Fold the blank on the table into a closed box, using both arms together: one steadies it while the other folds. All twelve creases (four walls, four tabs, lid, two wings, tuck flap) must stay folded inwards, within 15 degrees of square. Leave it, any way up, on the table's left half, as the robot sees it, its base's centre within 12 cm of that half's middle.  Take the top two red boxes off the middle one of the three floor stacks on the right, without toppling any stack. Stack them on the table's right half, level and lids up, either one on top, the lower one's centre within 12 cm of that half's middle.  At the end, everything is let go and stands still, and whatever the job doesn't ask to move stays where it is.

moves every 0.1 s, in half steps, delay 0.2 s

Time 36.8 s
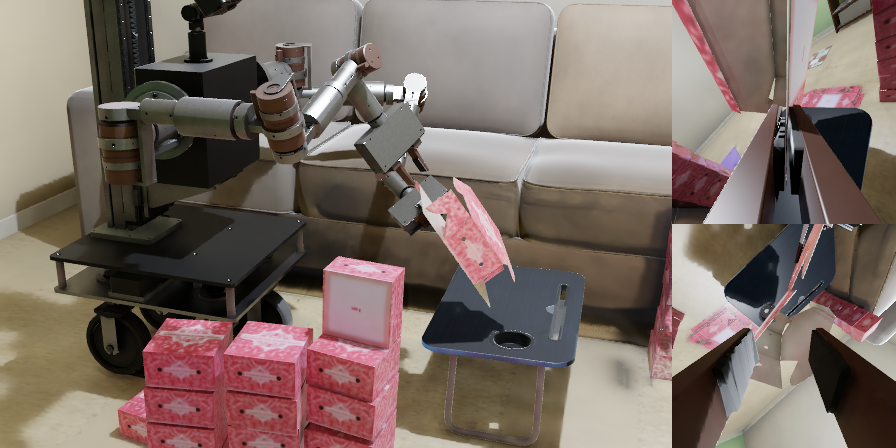C520 R547628683557582509564450558039e480588607 L568668710546522414423558474003e558604829

R486506514487480498500
R486506514487482498507
R483508517484478497507
R486506514487480498500
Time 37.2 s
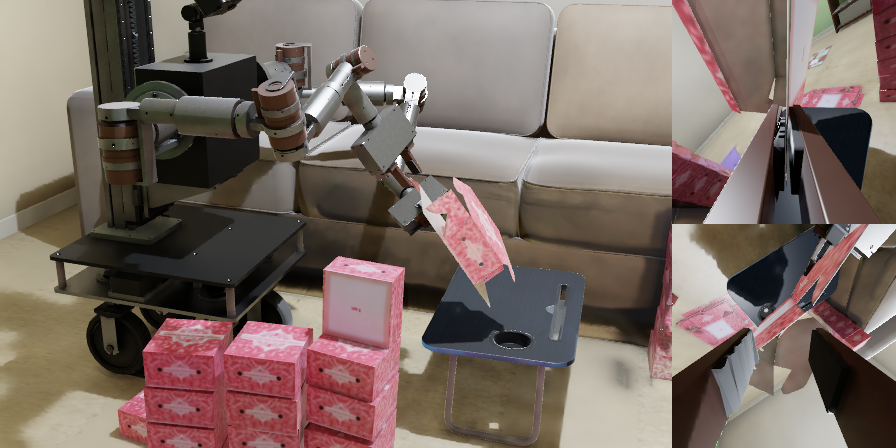C520 R544630686557582508553456573044e480588608 L568668710546522414423558474003e558604829

R484506514487480498500
R483508517484478497500
R486508514487482498500
R486508514487482498506
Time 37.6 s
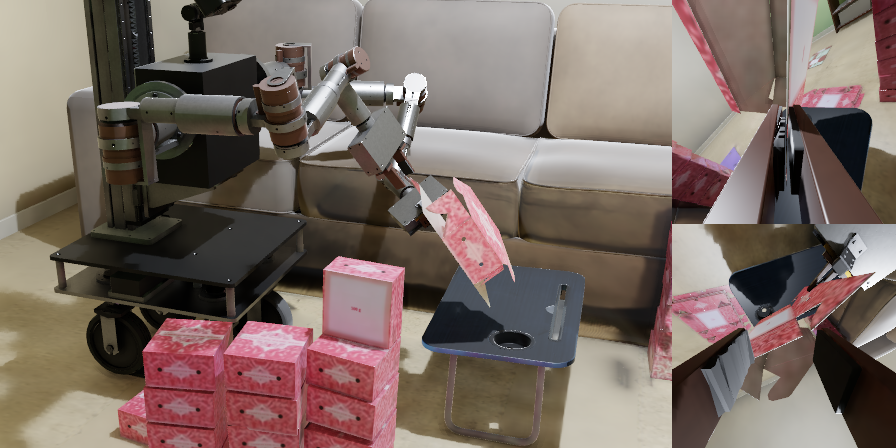C520 R540632689557582508539465585045e481586610 L568668710546522414423558474003e558604829

R483508517482476498506
R486506514487480498500
R486506514487482498500
R483508517484478497500
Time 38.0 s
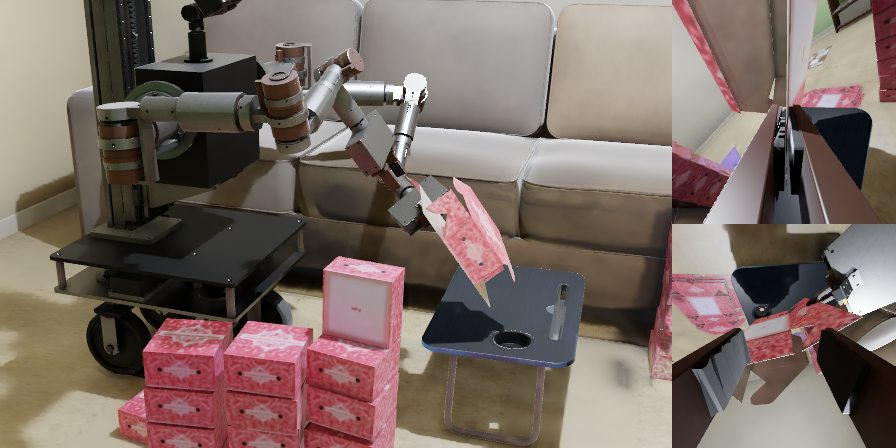C520 R537633692556582508524474593051e481585612 L568668710546522414423558474003e558604829

R484506514487482498500
R493514511489486500506
R502522512491486499506e505518509
R504524511491486499500e505520509
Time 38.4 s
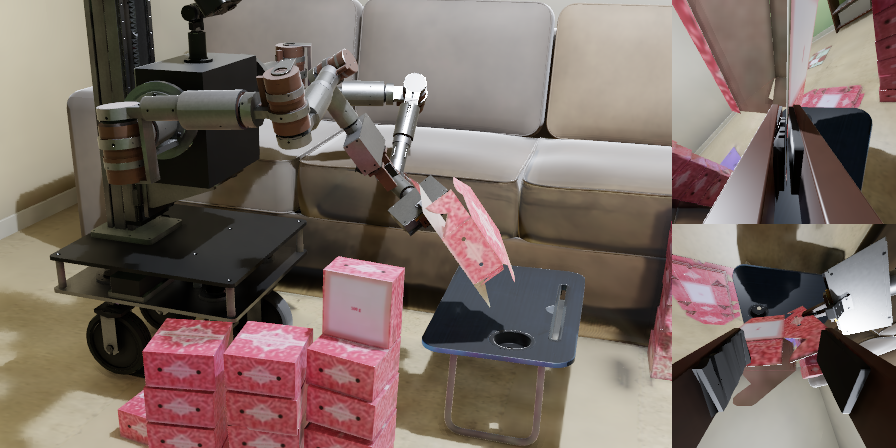C520 R534635696556582508510484598055e482584614 L568668710546522414423558474003e558604829

R511522507496492499500
R520516501
R522516501
R522514503
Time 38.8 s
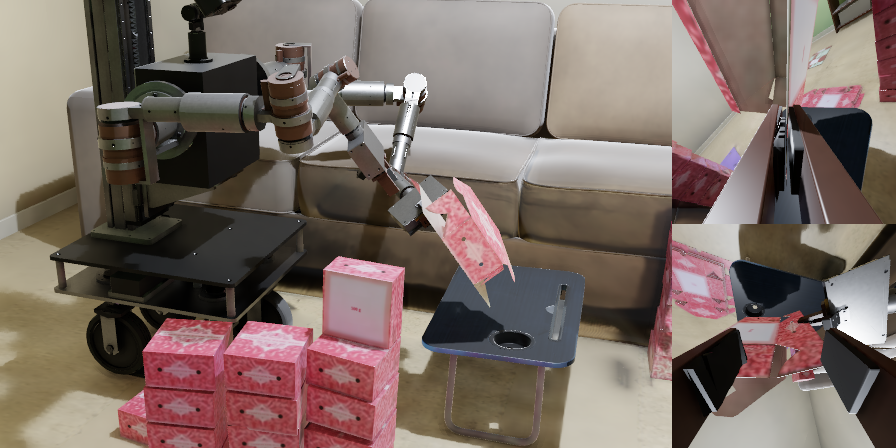C520 R536639697557582508504487599057e483587615 L568668710546522414423558474003e558604829

R522514501
R544490497499500503500
R566466493499500504500
R552474496500500506500
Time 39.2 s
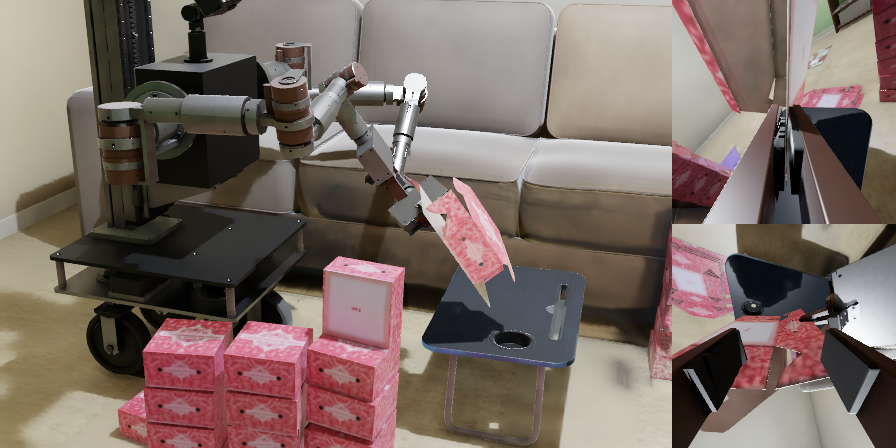C520 R543642697555583507504489599057e483588617 L568668710546522414423558474003e558604829

R532490499501500508500
R527496499501500508500
R525498499501498508500
R525498499501500508500
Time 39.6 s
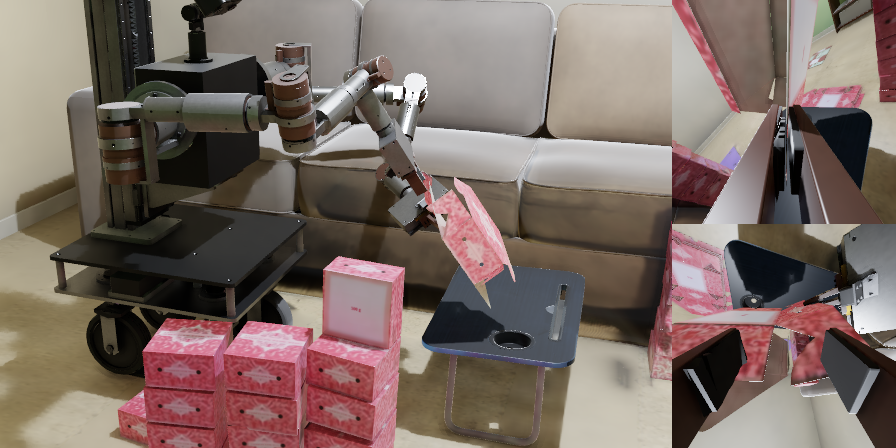C520 R553638696551586508504489599057e484587620 L568668710546523414423558474003e558604829

R525496499500500506500
R515498501
R516504503500500506500
R524506502501500510500
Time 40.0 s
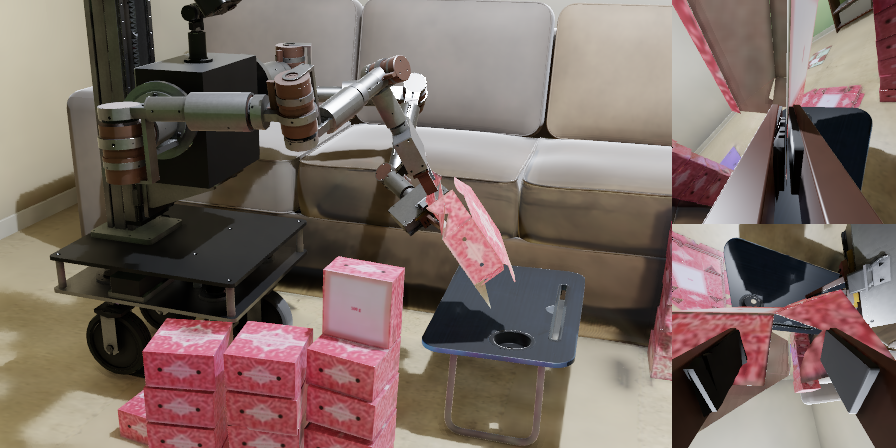C520 R557637695547588508504489599057e485587624 L568668710546523414423558474003e558604829

R524508502501498510500
R524508502500498511500
R523508500500500511500
R522512501500500506500
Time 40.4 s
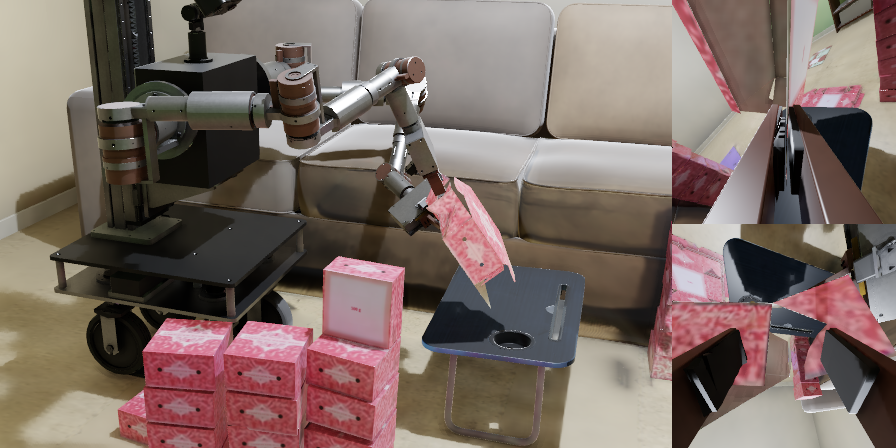C520 R563639696540591509504489599057e485587629 L568668710546523414423558474003e558604829

R518516504
R514514503501500504500
R505508502
hold
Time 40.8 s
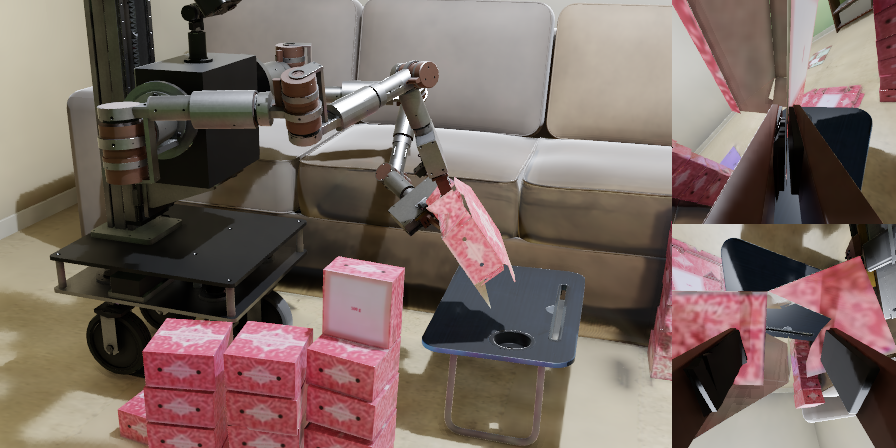C520 R567641696536593509504489599057e486588633 L568668710546523414423558474003e558604829

R467474480499502485463
R437448461499504473463
R463468467498500484483
R496492482e498508482
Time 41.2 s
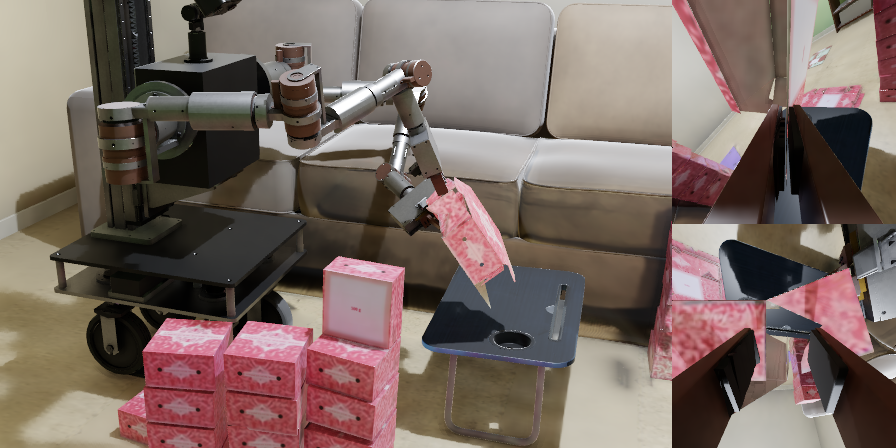C520 R560636694545589509504487599024e485588628 L568668710546523414423558474003e558604829

Re502510499
hold
hold
hold
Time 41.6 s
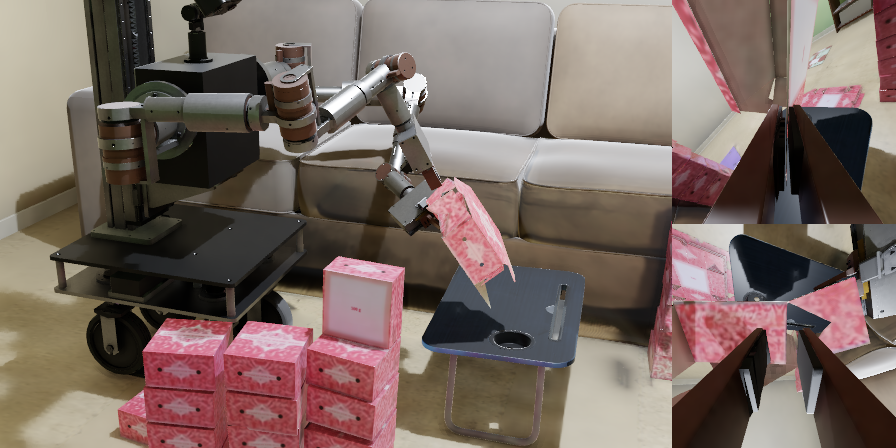C520 R559635691546588508504489599021e484587621 L568668710546523414423558474003e558604829

R497496491499500498490
R493492479501500496490
R491492476
R491492474499502498500
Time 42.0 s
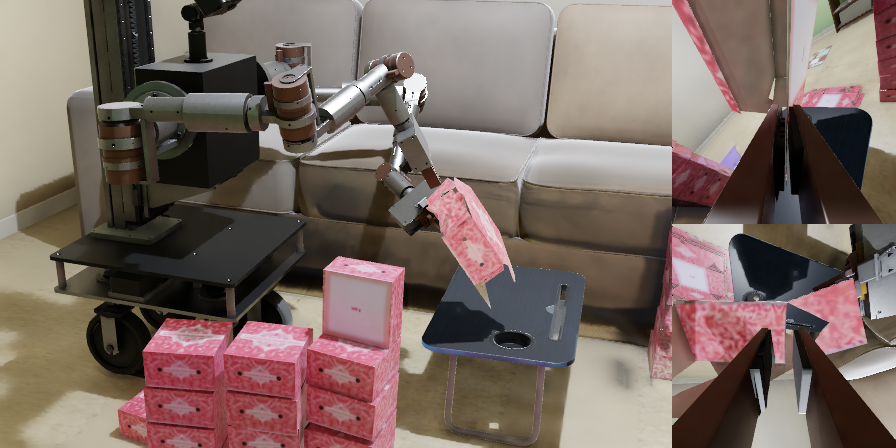C520 R558634690548587509503488599012e484587619 L568668710546523414423558474003e558604829

R491490476501502496500
R491490476
R491492474499500496500
R493492475
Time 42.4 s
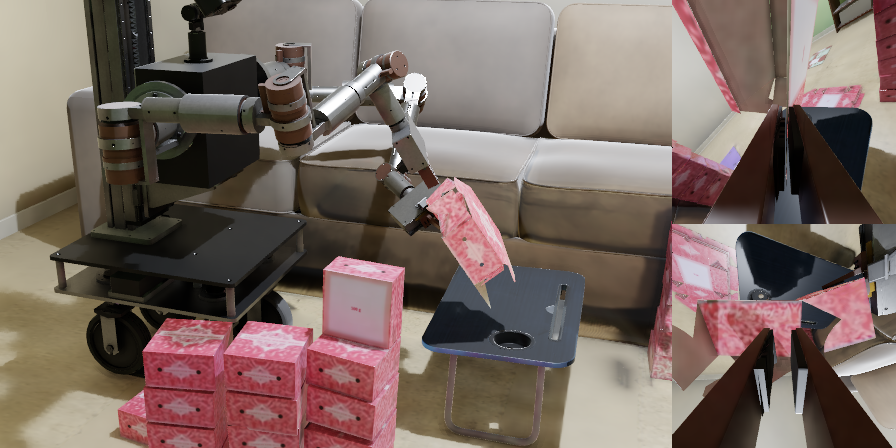C520 R556632685550586509504488599011e482587613 L568668710546523414423558474003e558604829

R493492475501502497489
R493492475501502496489
R493492475
R492492473499500498500
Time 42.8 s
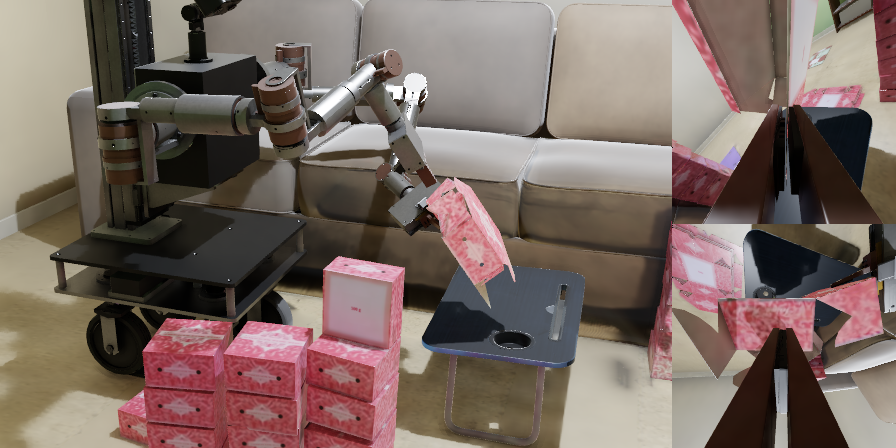C520 R554630680552585508504488599000e480586607 L568668710546523414423558474003e558604829

R492492473501500496500
R492492473
R492492473499502498500
R493492475499502496500
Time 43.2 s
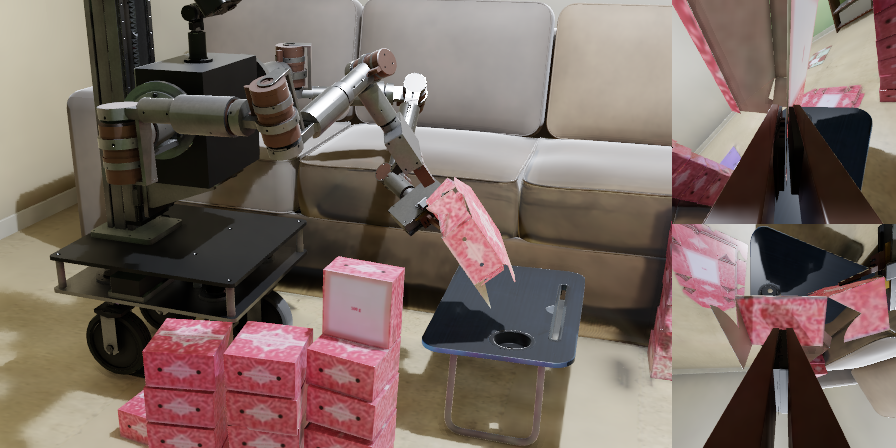C520 R553629674554584508504488599000e477586601 L568668710546523414423558474003e558604829

R497496473
R499502473
R501504472
R501502472
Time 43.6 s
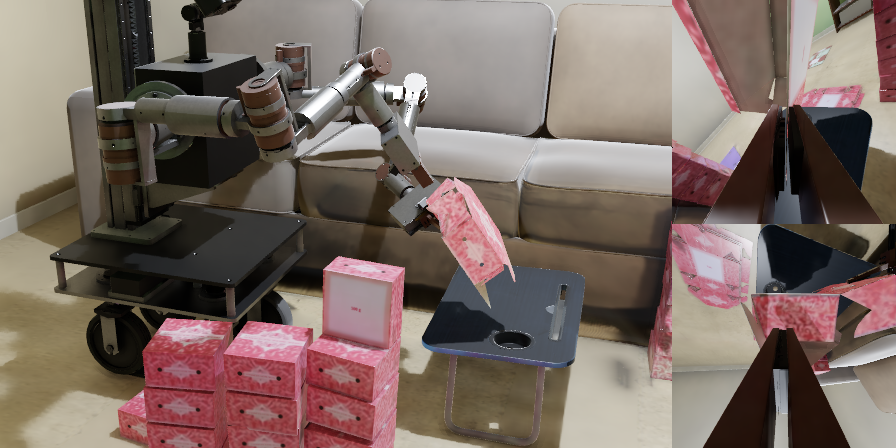C520 R552627668556582507504488599000e475585596 L568668710546523414423558474003e558604829

R500502470e487514477
R498502471e487516477
R499502473
R499502475
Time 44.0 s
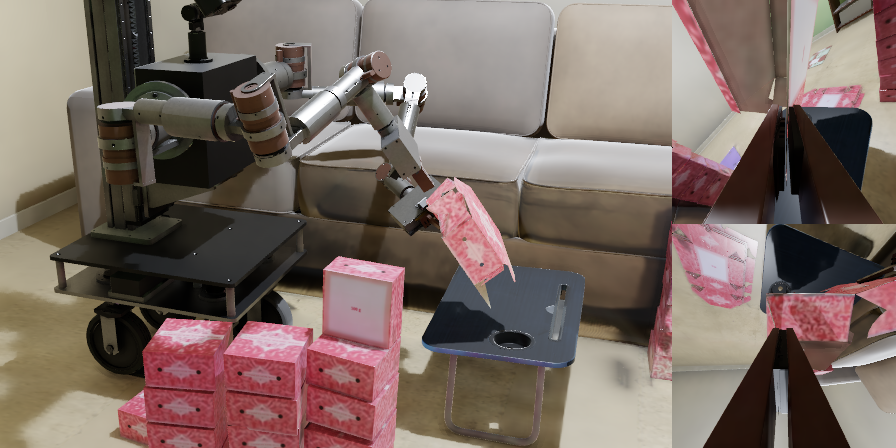C520 R552628662556583507504488599000e472587592 L568668710546523414423558474003e558604829

R501504474
R503506471
R501506472
R501506472
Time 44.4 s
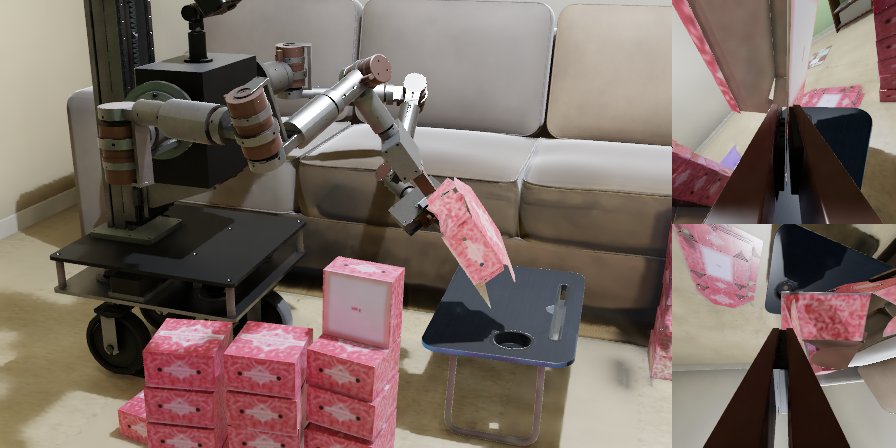C520 R552629656556583507504489599000e470588588 L568668710546523414423558474003e558604829

R501506472
R501506472
R503506471
R501504478
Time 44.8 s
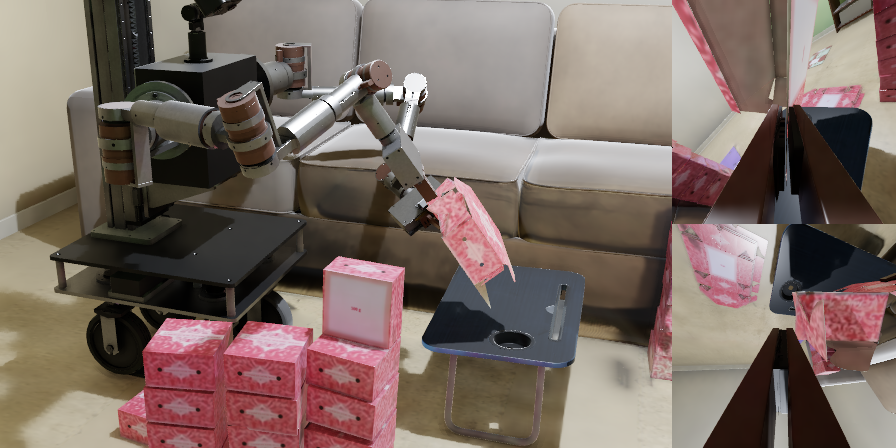C520 R552630650556583507504489599000e467589584 L568668710546523414423558474003e558604829

R506512492
R513520502
R515522505
R515522505
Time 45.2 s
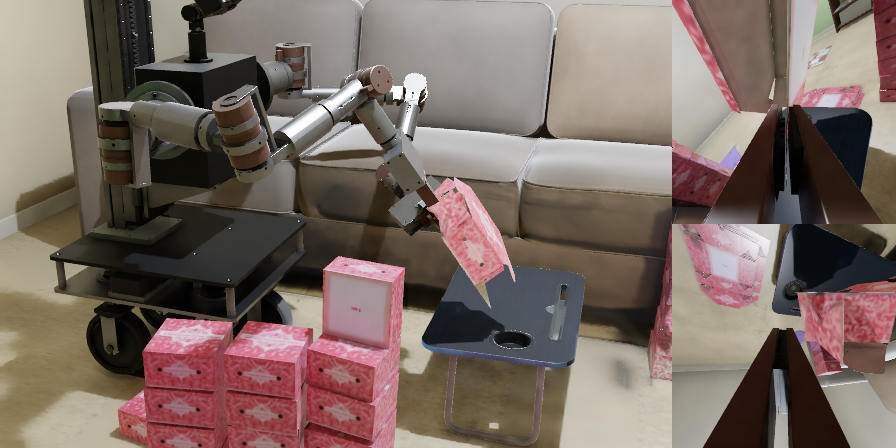C520 R553632648556583508504488599000e466590583 L568668710546523414423558474003e558604829

R508516506
R503506514
R502500525
R502498529
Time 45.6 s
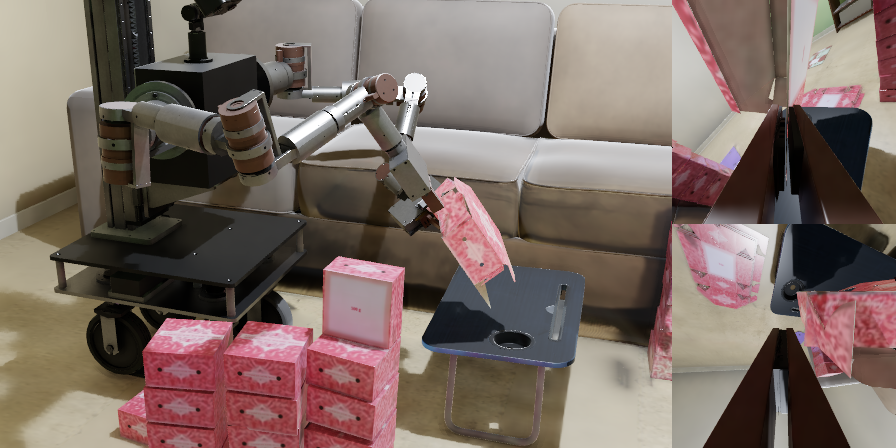C520 R556635650556582508504488599000e468592585 L568668710546523414423558474003e558604829

R501498527
R503498527
R503498527
R505502526497502499500
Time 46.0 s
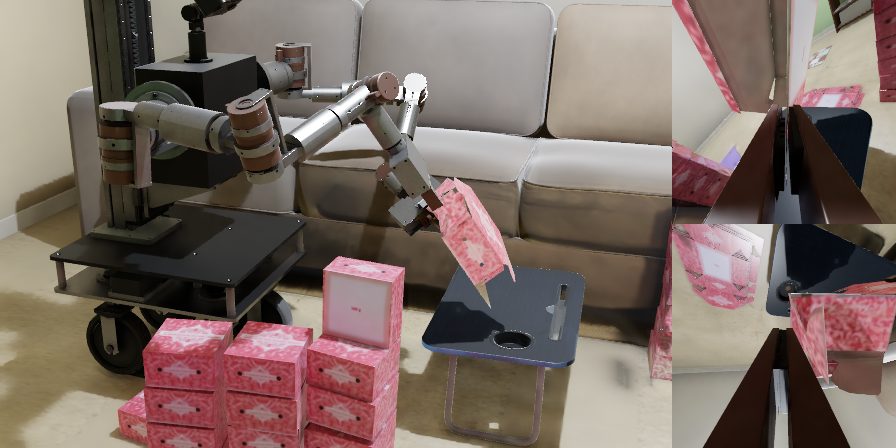C520 R556636656556583508504488599000e471592589 L568668710546523414423558474003e558604829

R508504527496504499500
R508504527494502500500
R508506527494502500500
R509506526494504500500e520506538
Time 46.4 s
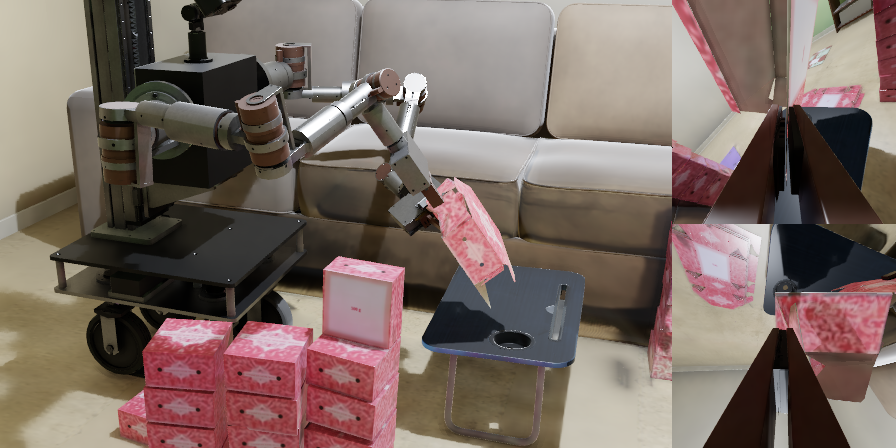C520 R557636662556583504506491599000e474592595 L568668710546523414423558474003e558604829

R509504526494504502500e520506539
R504504518
R507506514496502499500
R512512517492506501500
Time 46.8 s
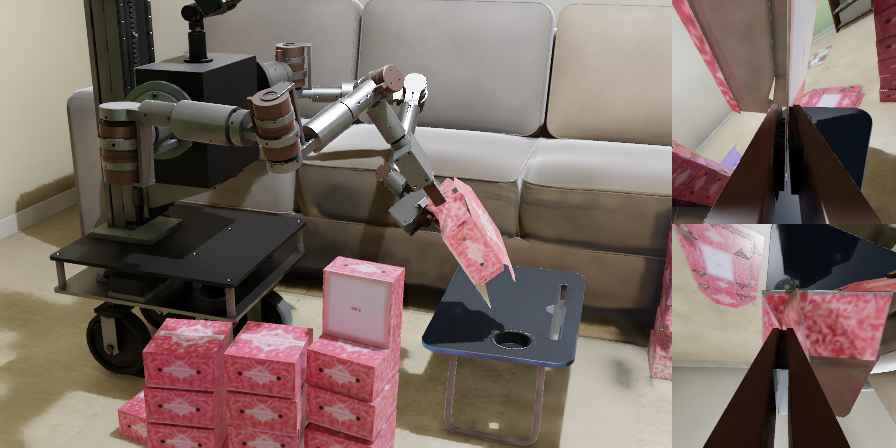C520 R559637667555583499508496600000e478592603 L568668710546523414423558474003e558604829

R514514521492506501500
R514514522492504501500
R516514520492506501500
R510510516494504500500
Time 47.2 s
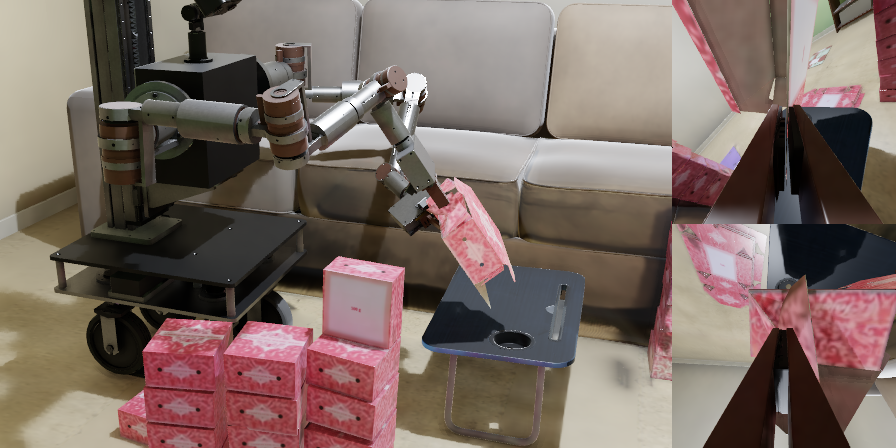C520 R562640670555583492513501599000e481592610 L568668710546523414423558474003e558604829

R510514511496502499500
R516518509496502499500
R515520507496504501500
R506512506
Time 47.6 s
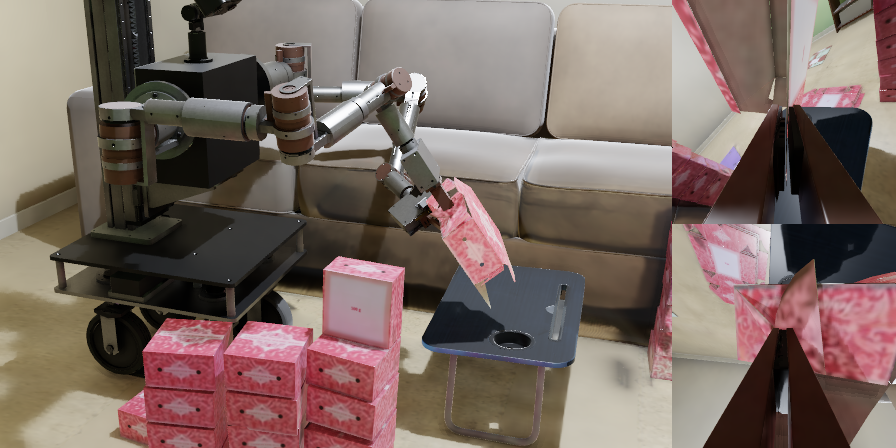C520 R565642672555583487516505599000e483592616 L568668710546523414423558474003e558604829

R501504502
R479460488510492499500
R457420475523484498500
R466400470522486496500
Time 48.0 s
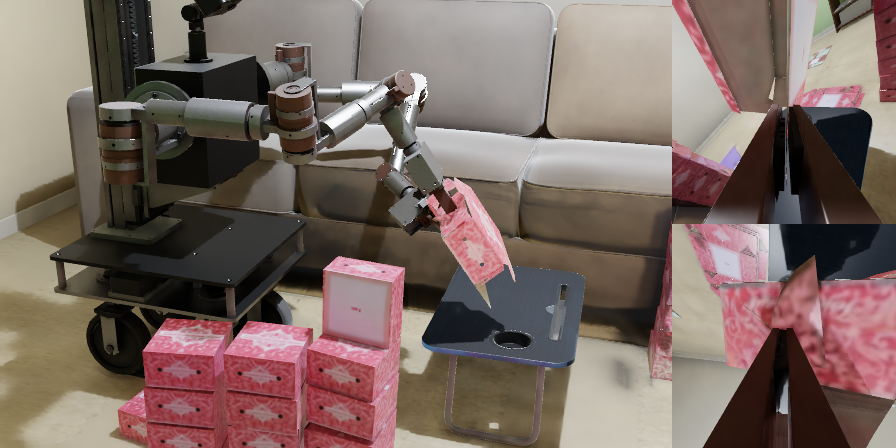C520 R564643672554583489514504599000e482591615 L568668710546523414423558474003e558604829

R480396473518490496500
R521416482512492498500
R555440489508496499500
R544478497
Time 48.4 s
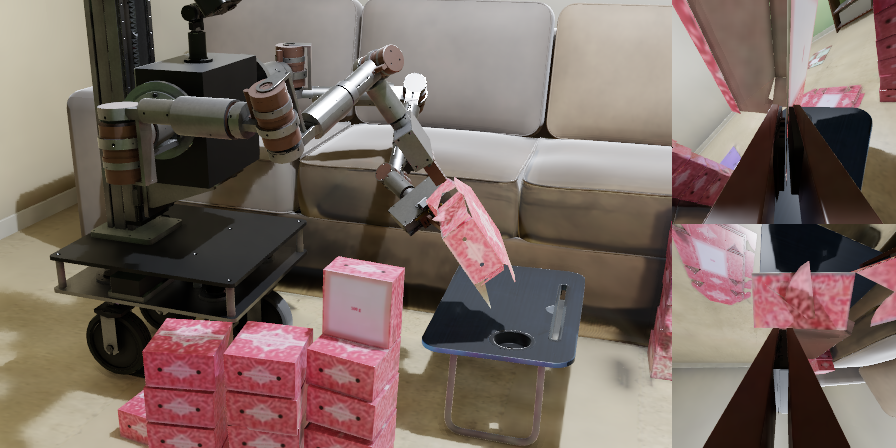C520 R561621667556582506504490599000e478586603 L568668710546523414423558474003e558604829

R527508503
R522518503
R520518501
R518516502
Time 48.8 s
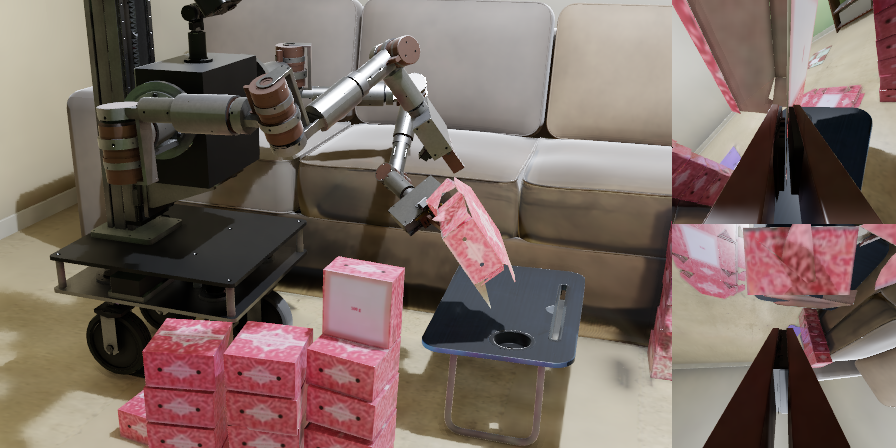C520 R569619667556582508504487599000e479585605 L568668710546523414423558474003e558604829

R501518502
R484518504
R482518502e498522488
R482520502e498522488
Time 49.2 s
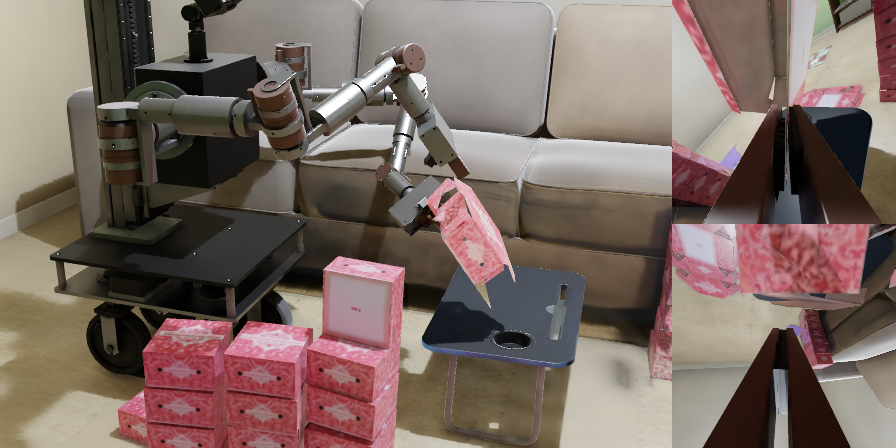C520 R570623668557582508504487599000e480587606 L568668710546523414423558474003e558604829

R480524503499500498500
R485516501
R487518500499500498500
R488522502500500494500
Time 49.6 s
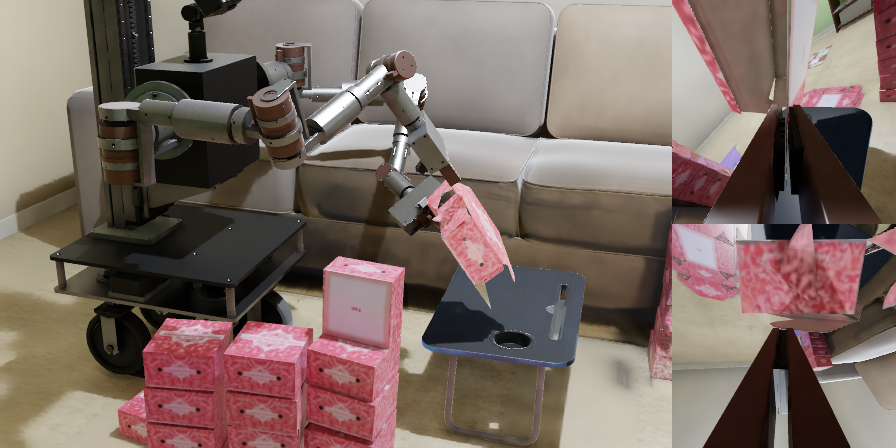C520 R566627669557582508504488599000e479591603 L568668710546523414423558474003e558604829

R486526503499500492500
R486526503500500494500
R486524503500500494500
R486524503499502492500
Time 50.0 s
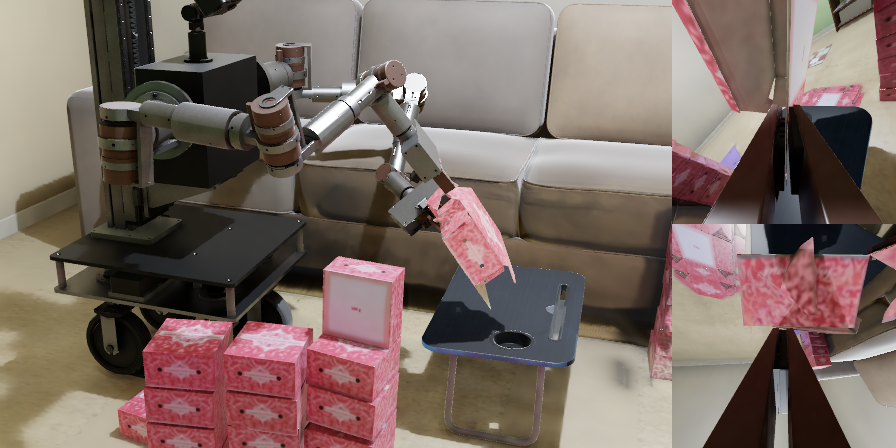C520 R563632669561579508503488599000e477594600 L569669711546523414423558474003e558604829

R492516501
R498518501501500496500
R499524503501500491500
R499530503499502490500
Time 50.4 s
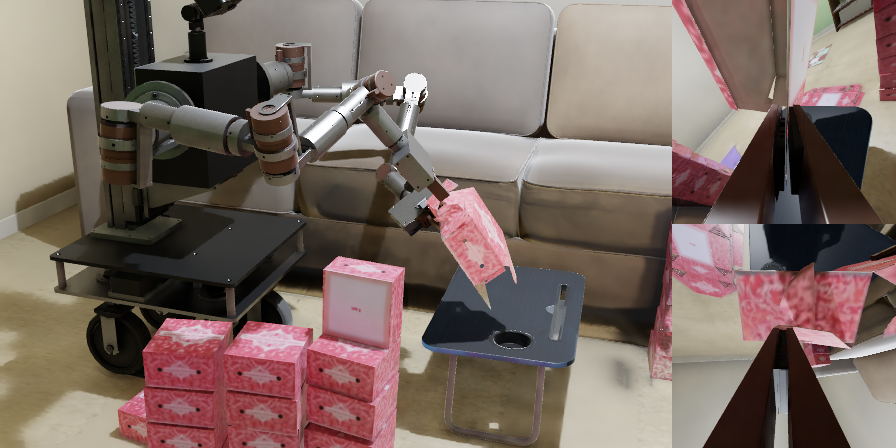C520 R562636669566575507504488599000e476597598 L568669711546523414423558474003e558604829

R499530503499502490500
R499528504500500489500
R499516503
R503516501
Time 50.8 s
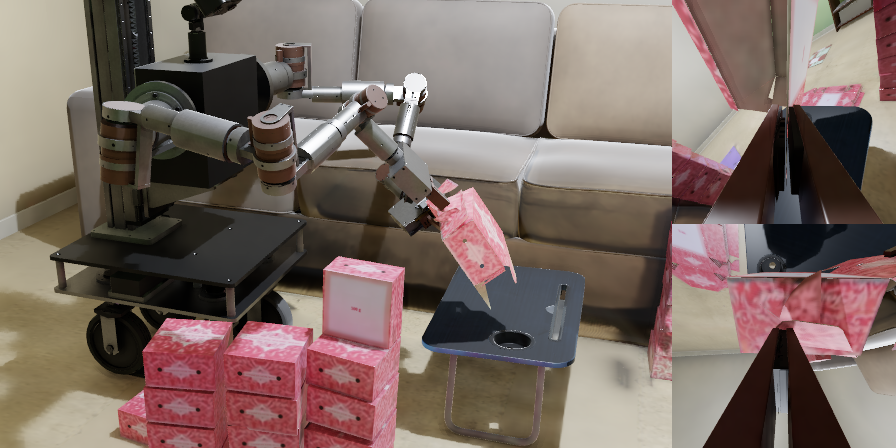C520 R562642670572569506503487599000e475601597 L568669711546523414423558474003e558604829

R509522501499502496500
R508522504
R503512503
hold
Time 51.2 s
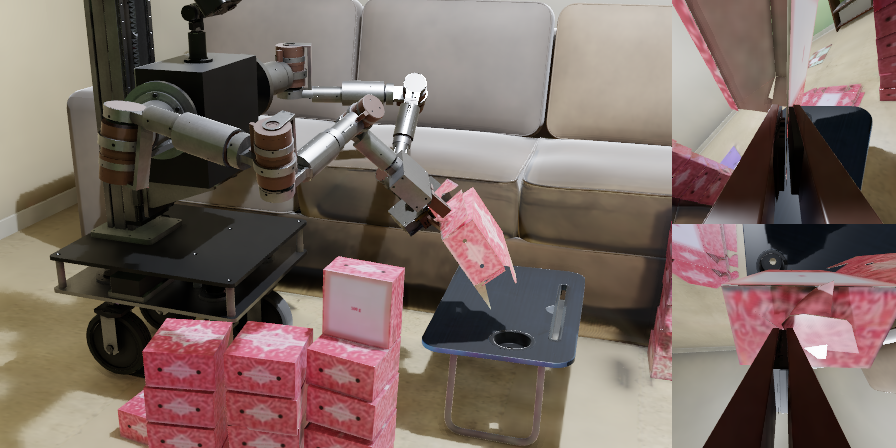C520 R563646670573568505504488599000e475604596 L569669711546523414423558474003e558604829

R484472497502498506500
R468444494502498512500
R468432492500500513500
R466428493500498511500
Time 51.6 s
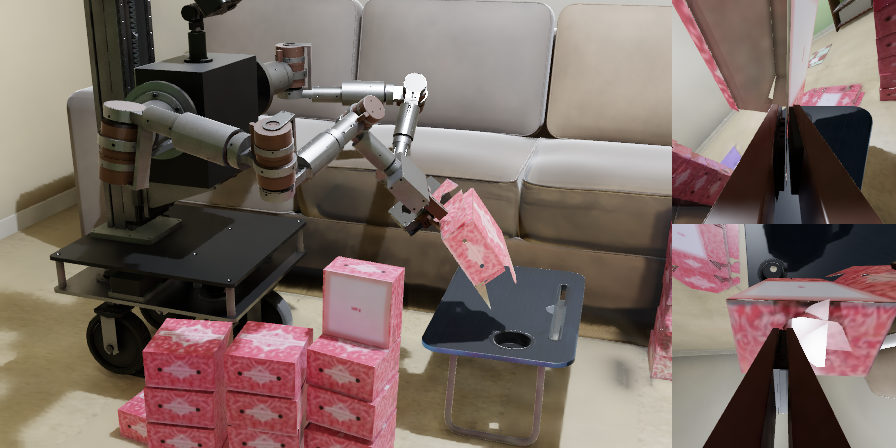C520 R559642670569572506504488599000e475601596 L568669711546523414423558474003e558604829

R461432493500498506500
R457438494e494472489
R476466498e496490495
R496490499
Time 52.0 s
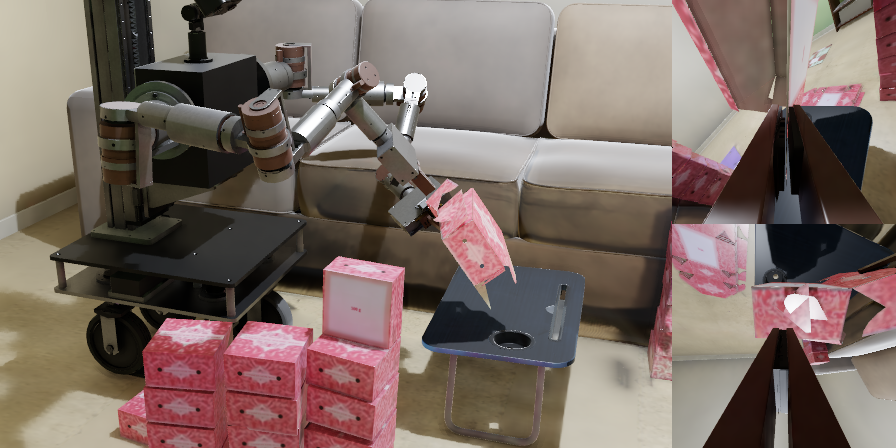C520 R551628668565576506504489599000e474593594 L568669711546523414423558474003e558604829

hold
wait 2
R494494500503502501514 L500500500502502499498
R489486500503504501506 L500500500501502497498
R489484500 L500500500501502496498
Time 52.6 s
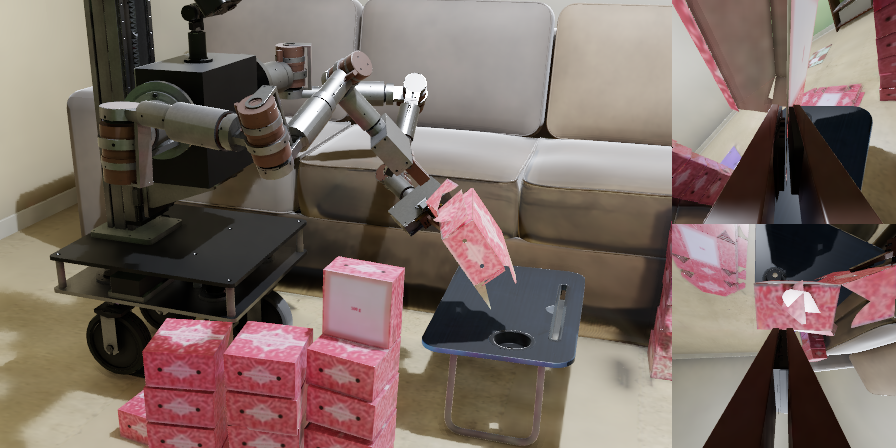C520 R549626668565576507504487599008e474592594 L568669710546523414423559475003e558604829

R489486500503502501500
R489488500 L500498500501502497498
R492488501 L500498500501502496498
R492490501502502499500
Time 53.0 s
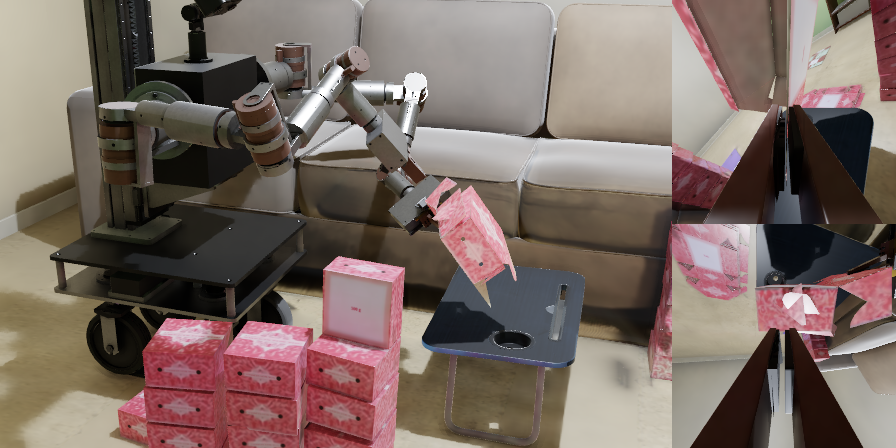C520 R547623668564576507506486599003e474590594 L568668710545522414424560476003e558604829

R494492500 L500502500501500497498
R496492499
R496492499503502501500 L498500501501502497498
R497494503510512503506 L498498501505506485498
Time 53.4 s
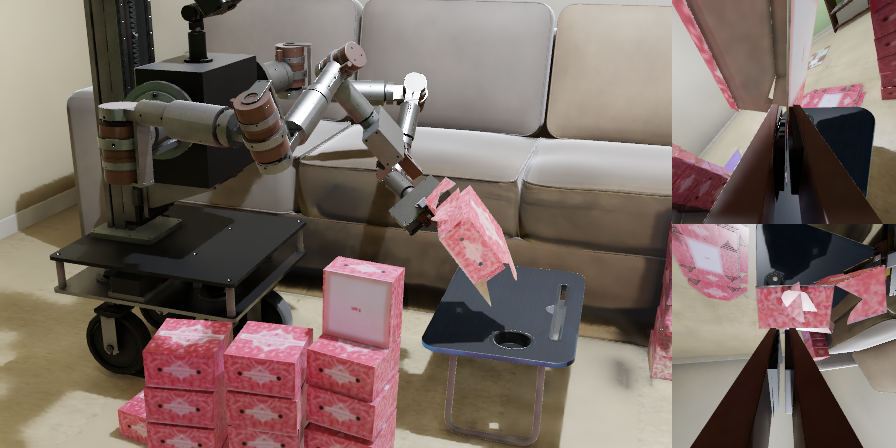C520 R546622668565576507507485599003e474589594 L568668710545522414425562476003e558604829

R499496504517520505506 L500496500506508476498
R502498506515516505500 L499496498505506479498
R502498506512514504506 L497498499506506481498
R500496506514516503506 L497498499506506481498
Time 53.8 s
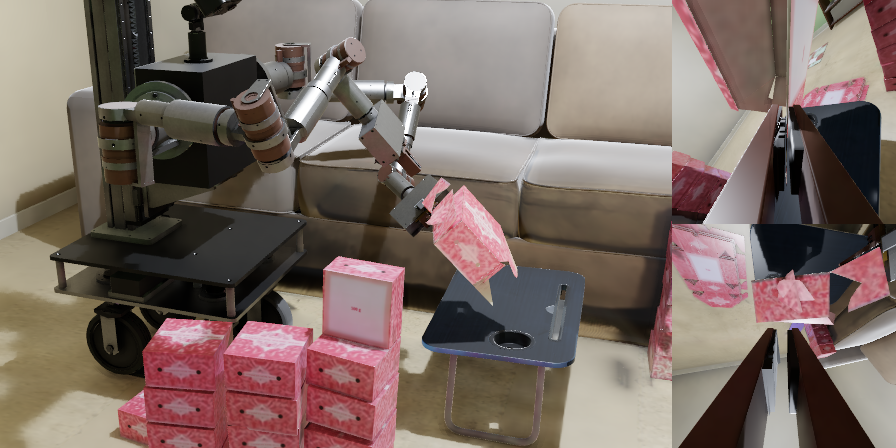C520 R545620669563577507518477596006e474589595 L568668710544520413432571482003e558603829

R499498504514514503500 L500498500504506482498
R501498504510512503500 L500498500505506483498
R501498504510512503505 L500498500505504483498
R501498504511512502505 L500498500503504484498
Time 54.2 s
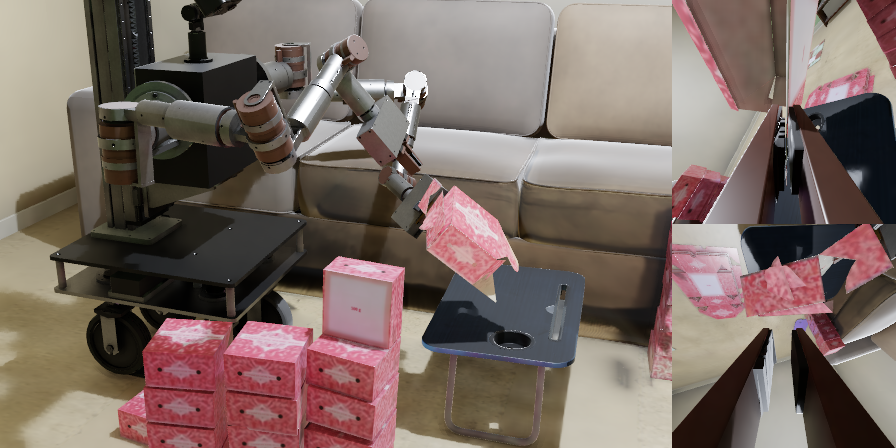C520 R545619669562578507529468590012e475590596 L568667710543517411442580488003e558602827

R501498504511512502500 L498500501505506483498
R499498504512512504500 L497498499505506483498
R499498504508508504500 L499498498502504489498
R501498504507508502506 L500498500504504488498
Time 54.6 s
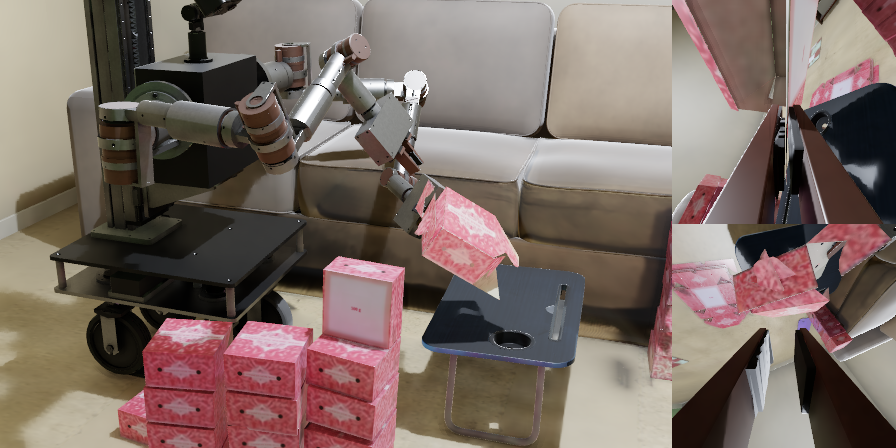C520 R545619670561579508539461584017e476590597 L567667710541515410451587492003e558601826

R501498504510512503506 L500498500505504485498
R501498504510512505500 L500498500503504484498
R501498504512512504500 L497498499505506483498
R501498504509510501500 L497498499504504488498
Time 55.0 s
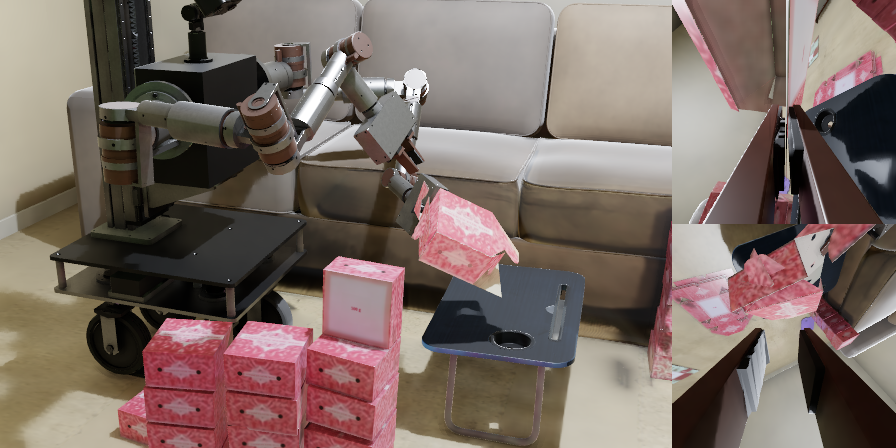C520 R546618671560580509546457578022e476591598 L567666710540513409460592496003e558600826

hold
hold
hold
hold
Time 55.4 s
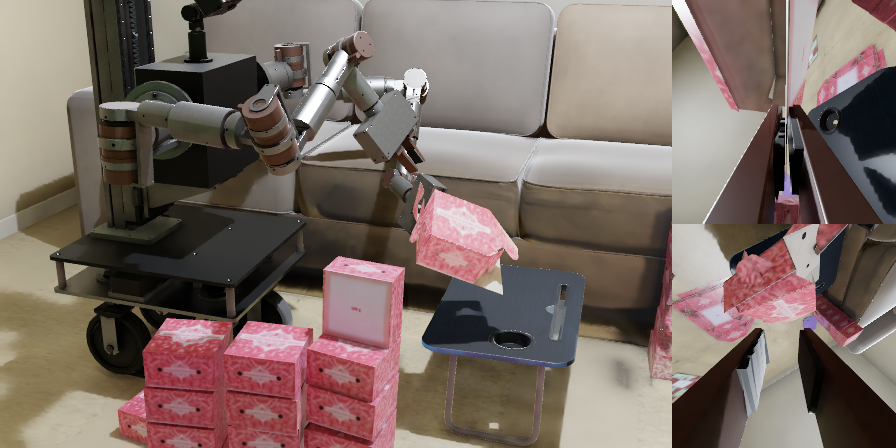C520 R546618672559580510550454574022e477591599 L567666710539513409465593498003e558599825

R499498503510512503506 L500498500503504486498
R500496506522524507506 L498498501508510469498
R501496510524526508506 L498496501509512465498
R501496510524528506505 L498496501509510467498
R501494510524528506507 L497496499509510467498
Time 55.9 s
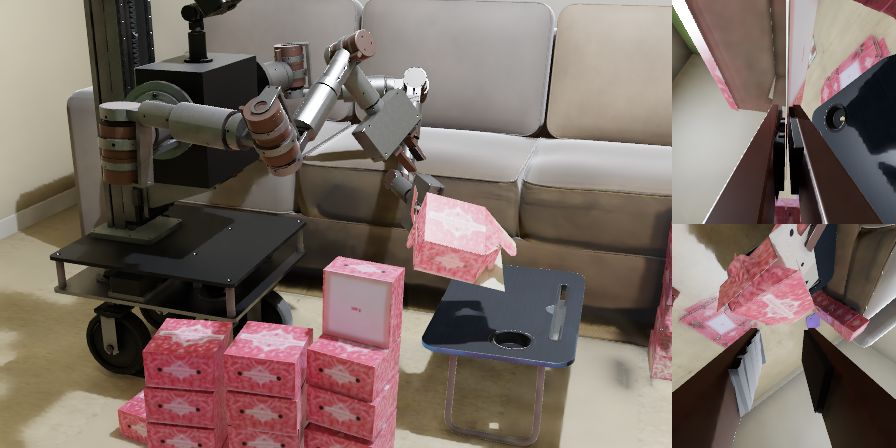C520 R546618672558581511562448559032e478592600 L566666710535510407482598504003e557598824

R503494509524526508506 L497496499509512467498
R503496509524526508507 L497496499509512467498
R501496508524528506506 L499496498508510468498
R501496508524528506507 L497496499509510467498
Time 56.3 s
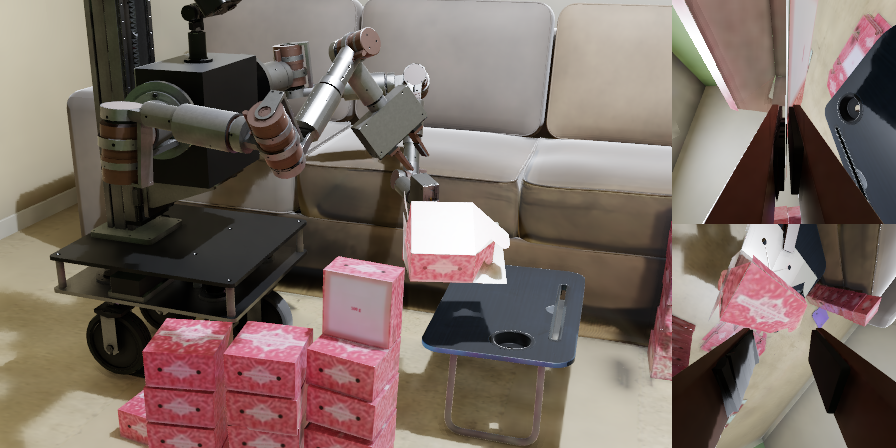C520 R546616674556582514575443534043e479594603 L566665710530509405509599512003e557595821

R501496510524526506505 L498496501509510467498
R501496510524526508507 L498496501509512467498
R501496508524528508506 L497496499509512467498
R503498509522526507500 L499494498507510466498
